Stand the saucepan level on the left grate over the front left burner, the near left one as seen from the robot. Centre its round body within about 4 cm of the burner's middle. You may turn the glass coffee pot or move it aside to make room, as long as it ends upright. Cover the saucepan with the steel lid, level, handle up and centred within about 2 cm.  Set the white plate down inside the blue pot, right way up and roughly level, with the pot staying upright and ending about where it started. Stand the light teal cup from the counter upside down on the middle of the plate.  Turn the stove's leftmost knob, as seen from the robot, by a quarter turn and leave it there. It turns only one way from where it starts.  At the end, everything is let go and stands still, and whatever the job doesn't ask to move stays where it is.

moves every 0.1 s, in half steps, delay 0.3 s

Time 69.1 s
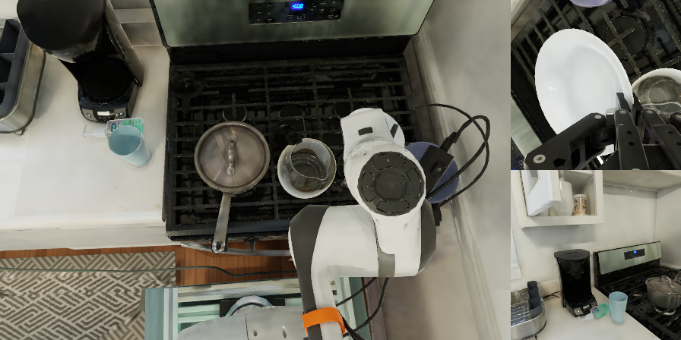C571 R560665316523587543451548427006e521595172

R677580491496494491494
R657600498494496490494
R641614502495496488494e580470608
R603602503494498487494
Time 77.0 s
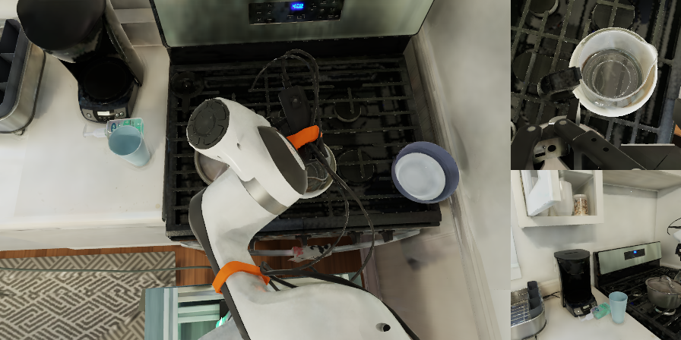C571 R518674318544587521531507405088e525580196

R328522480517454459500
R332528477524452463500
R334532478529450466500
R336540479532448473500
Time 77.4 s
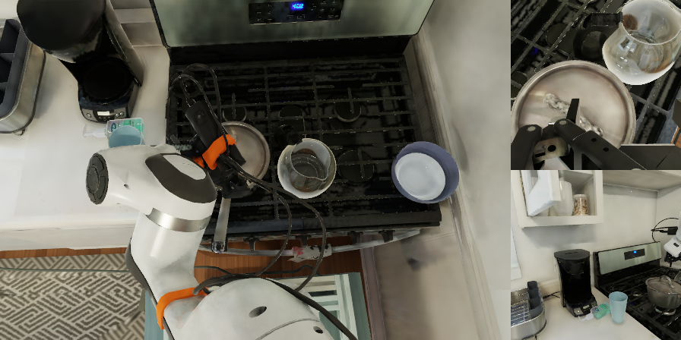C571 R490675316553576537556502417088e521575205

R335546481535446476500
R333554485534446483500
R326562488533446487500
R325576497530450492500
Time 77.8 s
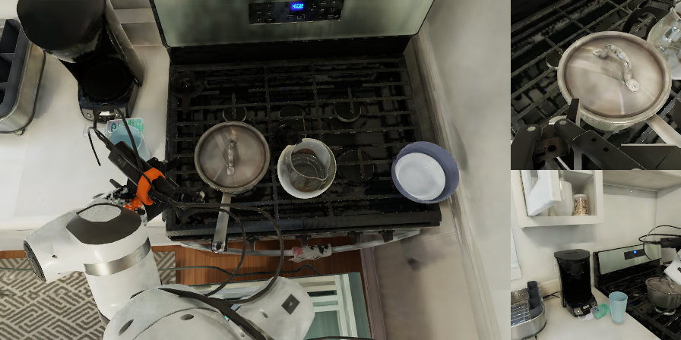C571 R464679312551560562577500437088e510571214

R327588502529454494500
R337606520526460495500
R344620536524466495500
R368636562518476497500
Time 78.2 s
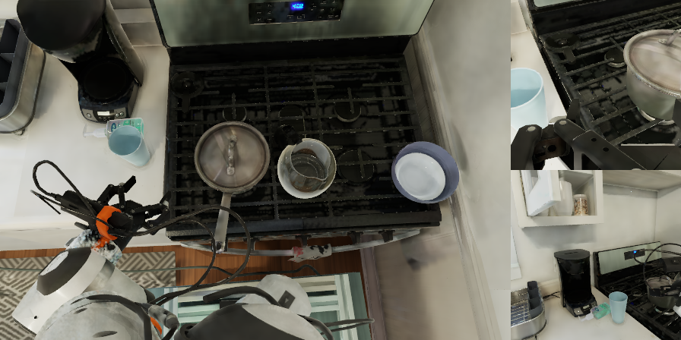C571 R439686309533544584593501463088e492569224

R391646582514484496500
R433628586510492499500
R466604582506498501500
R487564557
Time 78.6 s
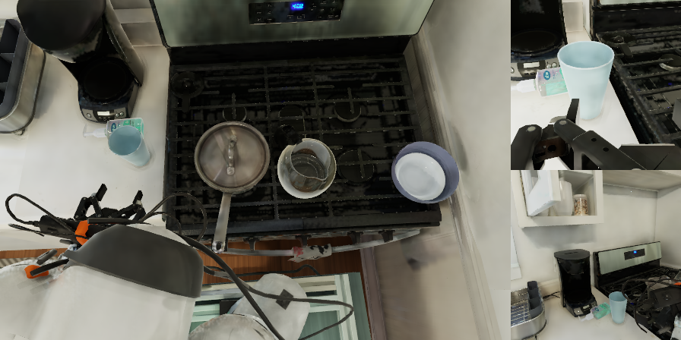C571 R415702313515532594599499484088e466577242

R495530536504502505500
R497506521503502506500
R499494513503502506500
R503492511503500506500
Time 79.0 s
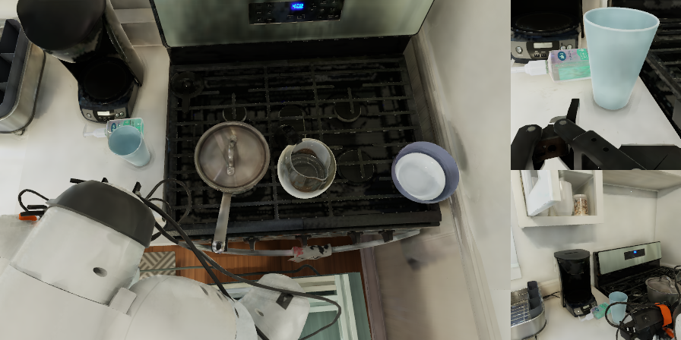C571 R411716322515530594599497485088e453587253

R506494510501500505500
R507496509
R508496507
R507498504
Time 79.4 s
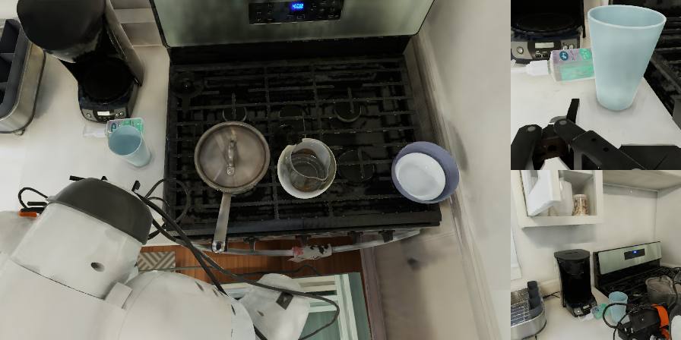C571 R410716323514529595599499485088e452588254

R504498500
R504498498
R502498497
R502498497
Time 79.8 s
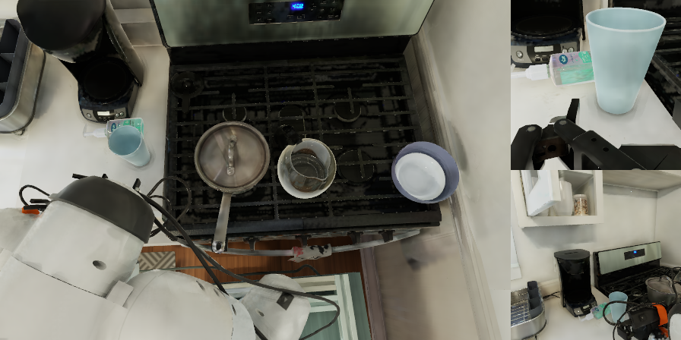C571 R410716324514529595599500485088e452588254

hold
hold
hold
hold
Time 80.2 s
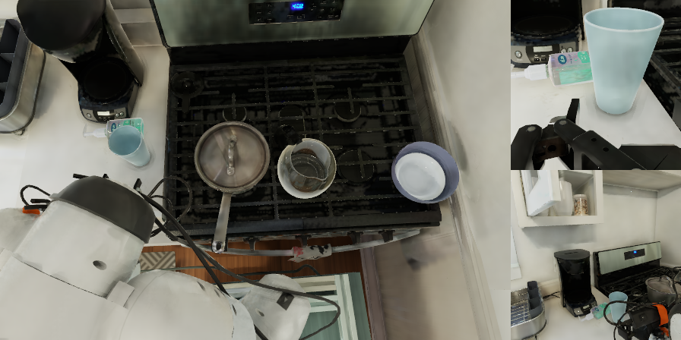C571 R411715324514529595599500485088e452587254

hold
hold
hold
R505504519
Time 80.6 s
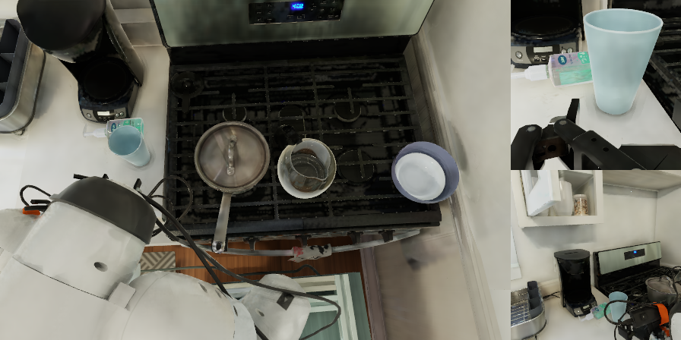C571 R411715324514529595599500485088e452587254

R509508536
R517518566
R522526588
R522532597
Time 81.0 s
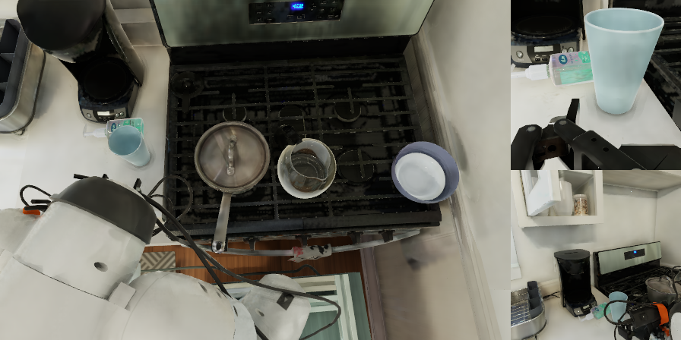C571 R411715325513529595599500486088e453587255

R515538597
R507540583
R499540569
R492534544
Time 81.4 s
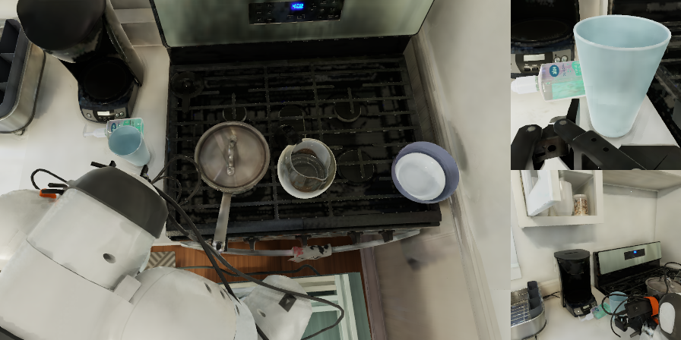C571 R415716335513529595599500486088e454588258

R491528527
R489522514
R489518510
R490516508
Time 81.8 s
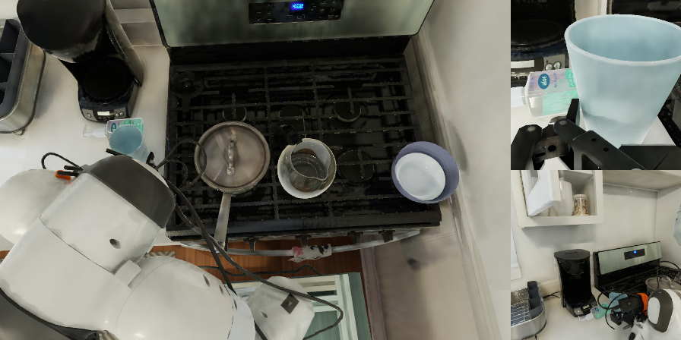C571 R417719344514530595599500486088e454590262

R492516509
R493516508
R496512507
R497508505
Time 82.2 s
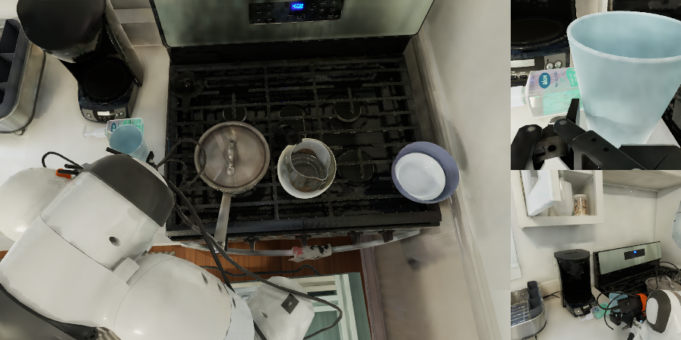C571 R416720345514530595599500486088e453591263

R501500503
R502496501
R503494499
R503494499
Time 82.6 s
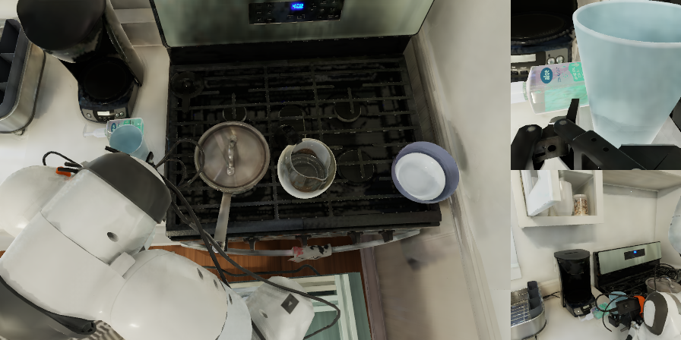C571 R415722346514530594599500485088e452593264

R503494499
R503494499503500499460
R503494499503500499460
R503494499503500499460
R501496498500500500460
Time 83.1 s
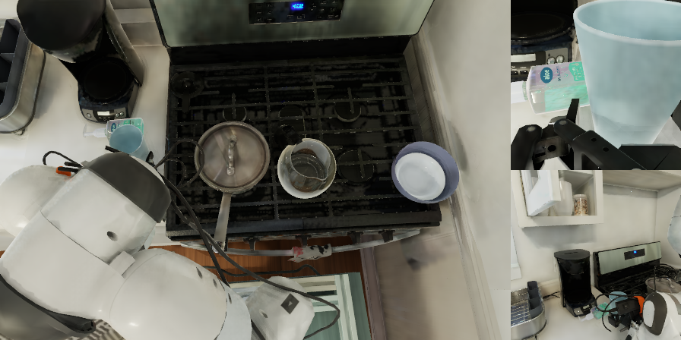C571 R415722346514530594599500485086e452593265

R502498497500500500460
R502498497500500500460
R502498497500500500460
R501498498
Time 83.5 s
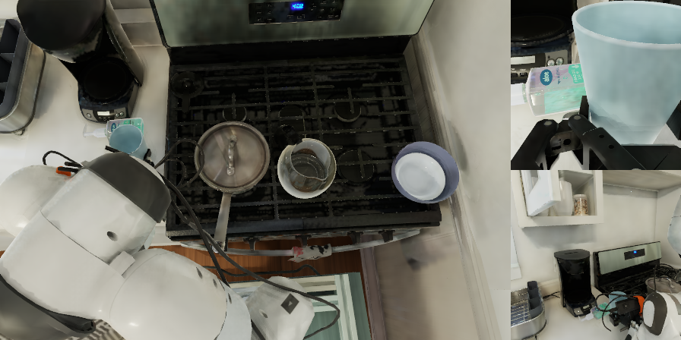C571 R415722346514529595599500485071e452593265

R501498498
R501498498
R501498498
R502494478
R501490459
R501490436
R501490419
R503490413
R505492413
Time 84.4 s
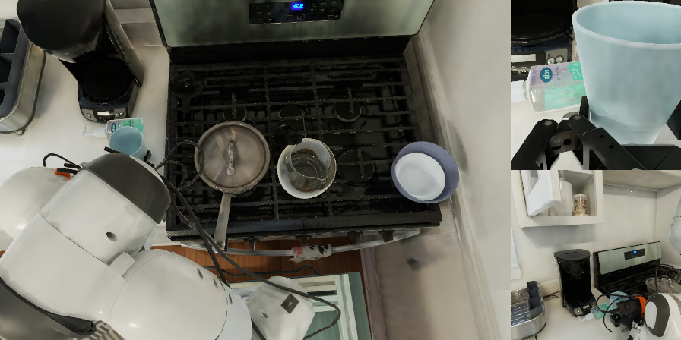C571 R415722343513529595599500486071e452593263

R505494424
R508498435
R508498458
R507498476
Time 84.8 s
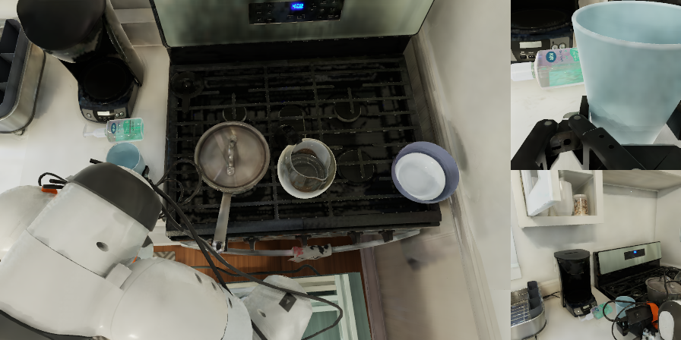C571 R415722332512529595599500487071e451591260

R506498490
R506498494
R503498495
R500498496
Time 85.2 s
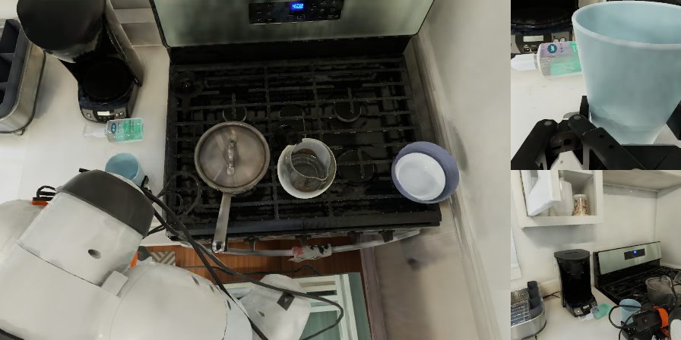C571 R415722326512529595599500487071e450591257

R497498498
hold
hold
hold
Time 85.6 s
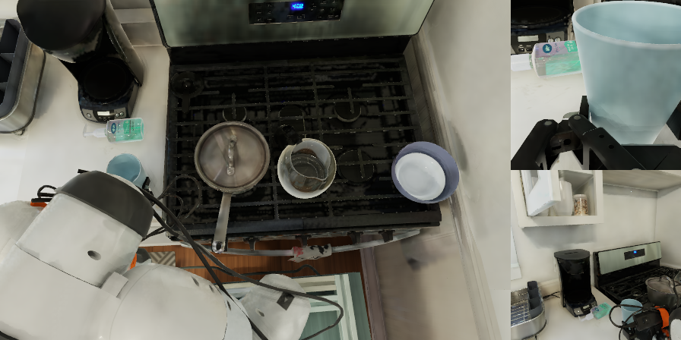C571 R416722325514529595599500485071e450590257

R499500502500500500514
R499500502500500500512
R499502502500500500512
R499502502500500500505
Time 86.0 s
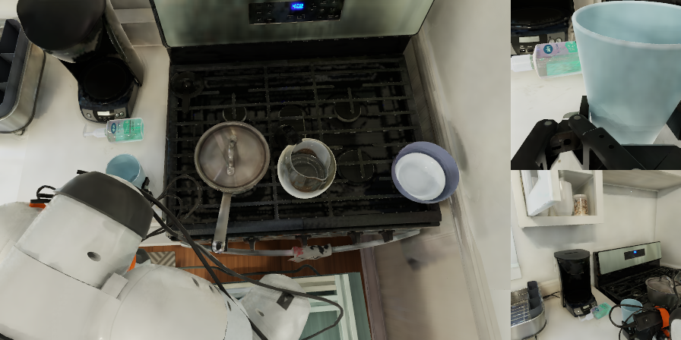C571 R416721325514529595599501485071e450590257

hold
hold
hold
hold
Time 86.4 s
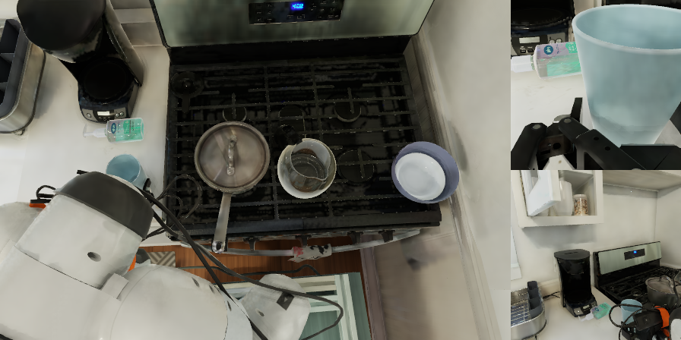C571 R416721325514529595599501485082e450590257

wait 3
R501502503508500498500
R501502505516500496500
R501500510532500493500
R497506512546500493500
R496512511545500494500
R495520509540500496500
R494520506526500499500
R494514506515500502500
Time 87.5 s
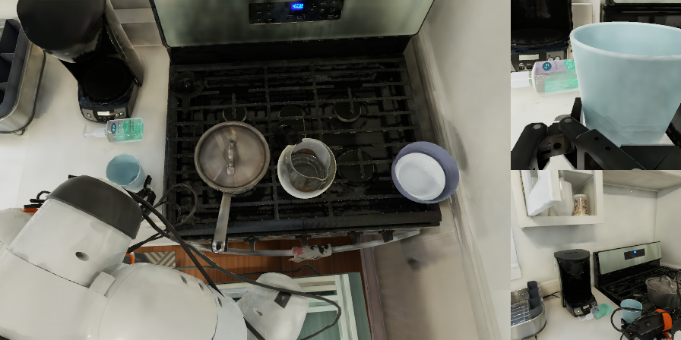C571 R417718327515514598599499485082e445595257

R494508506510500503500
R497502505507500504500
R498500503504500505500
hold
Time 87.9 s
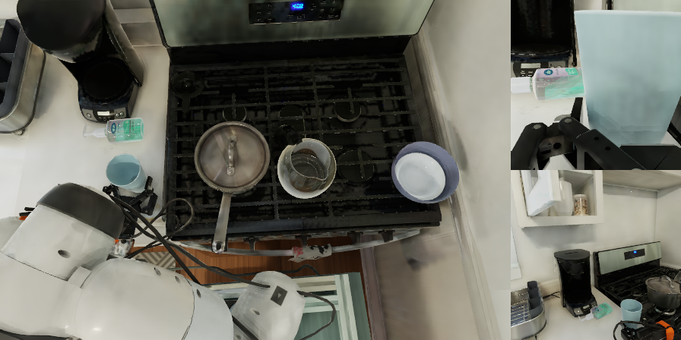C571 R416721328515501599599498485082e437603257

R498504499
R499504497
R499504497
hold
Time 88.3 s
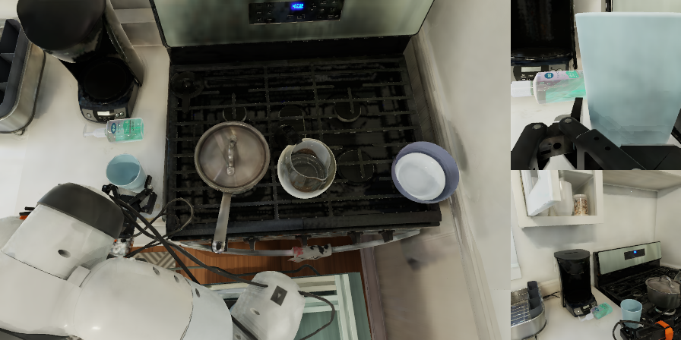C571 R416720328515500599599500485082e437604257

hold
hold
hold
hold
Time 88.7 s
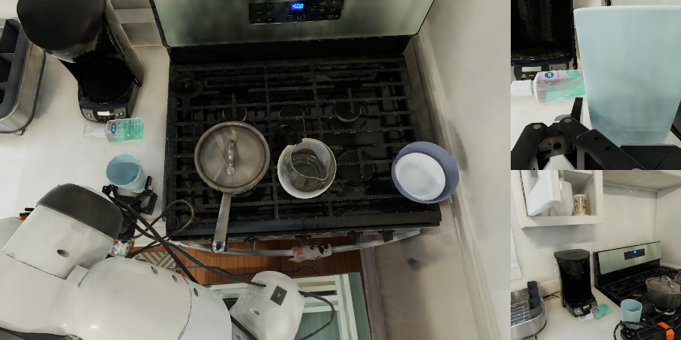C571 R416721328515500599599500485082e436605257

R500498500500500500460
R500498500500500500460
R500498500500500500460
R500500500500500500460
R500500500500500500460
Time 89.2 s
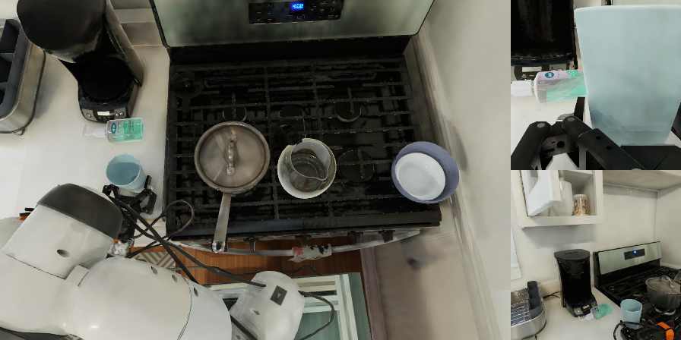C571 R416721328515500599599500485071e436605257

R500500500500500500460
hold
hold
hold
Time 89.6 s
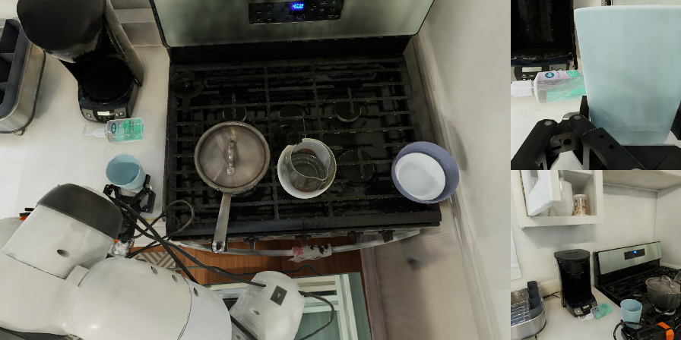C571 R416721328515500599599500485071e437604257

hold
R500478500
R500456500
R510432506495508509490
R520412509490518517490
R554390527478534529490
R581378548469544540490
R607372570464548546490
R623368582462550549490
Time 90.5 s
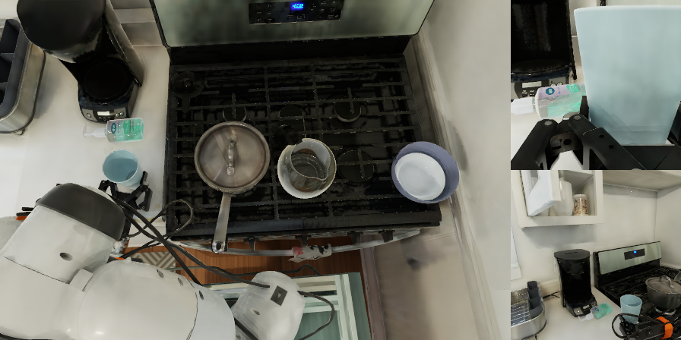C571 R417712330522501598597508478071e443597256

R634376588461546551490
R636386588462544552490
R635398587466540554490
R631406585469538556490
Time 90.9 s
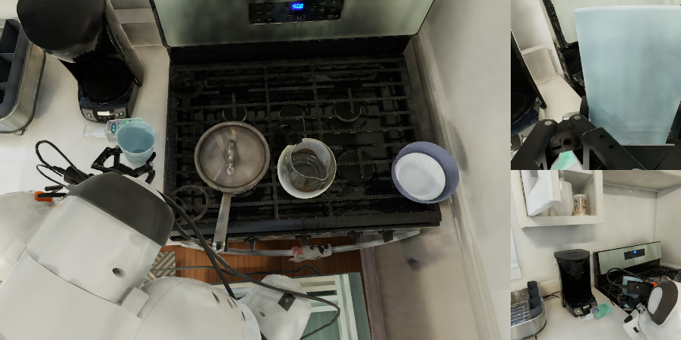C571 R432695343544524586583525451071e462582253

R626416586473534558490
R620418592477532563490
R618422595480528565490
R618424600486526566490
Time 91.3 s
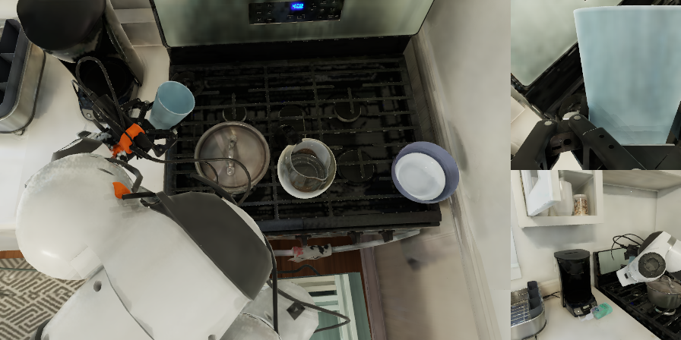C571 R453681358553549569560536429071e481572247

R623426598491524567490
R626428598494524569490
R633432590500524567490
R637434586505524566490
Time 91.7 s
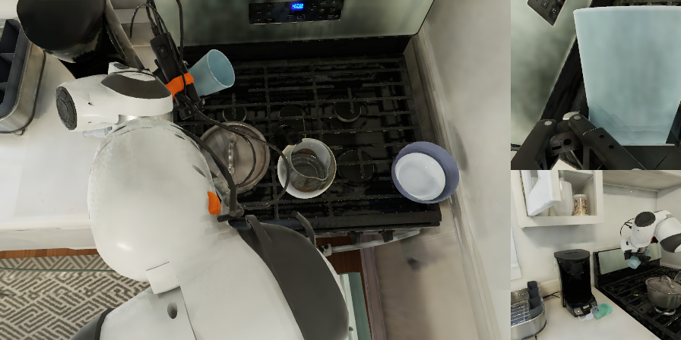C571 R471672370546569556535544417071e491570243

R646440575509524563490
R653444567513526561490
R661452554516528559490
R668458546520530556490
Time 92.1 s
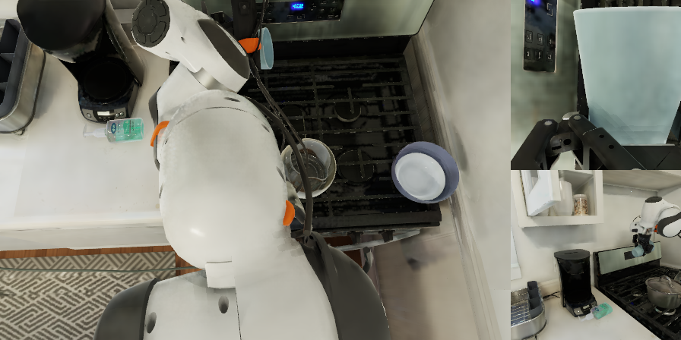C571 R493664382528584548504548413071e498570243

R674466528524534554490
R679470515528536551490
R681474493530538551490
R682476475533540550490
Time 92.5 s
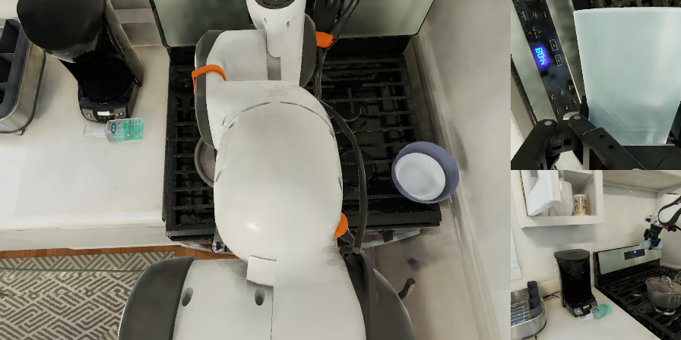C571 R521658387505587549467548419071e502570243

R680478455536540549490
R676482439538538550490
R666488419540536549490
R658490405540534549490
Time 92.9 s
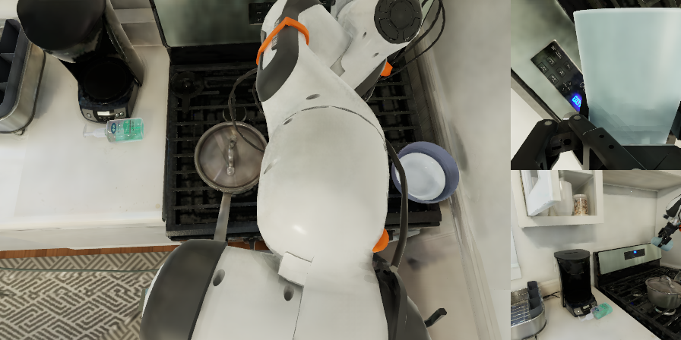C571 R547657384492578562436543436071e506570243

R650494391544532547490
R642496382547532546490
R634502375552532542490
R631510369551532539490
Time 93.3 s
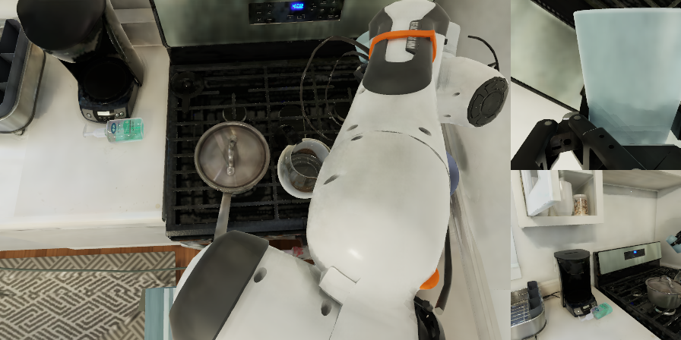C571 R569657373486564575416533456071e510571241

R628526366552532533490
R626542365551534528490
R619570370547534523490
R614598374541536517490e563566656
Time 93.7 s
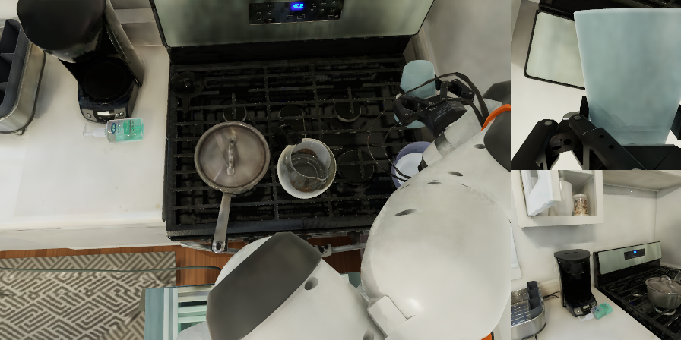C571 R591658352487535593403515481071e514572241

R595634394532532512490e586590665
R578660411523528509490
R550660446511518504490
R532648473504510500490
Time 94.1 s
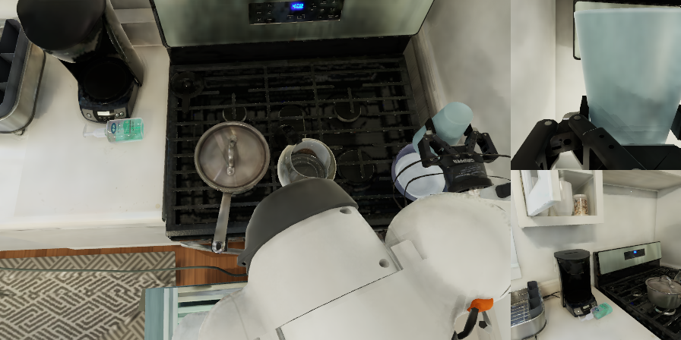C571 R606665333501508600400502501071e521577254

R521614492
R521582501500502493490
R523554500501500491490
R523538497501502491490e524546535
